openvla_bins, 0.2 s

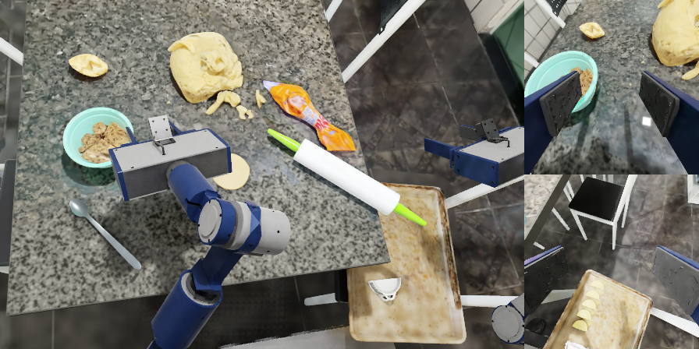R 379 -73 767, -35 -29 89, 91 -32 25, 84. L -192 -72 646, -47 -41 78, 88 -25 40, 58. Camera 695, 13 -36 -92

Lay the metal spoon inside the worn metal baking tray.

128 128 128 128 128 128 248 103 175 114 137 126 89 171
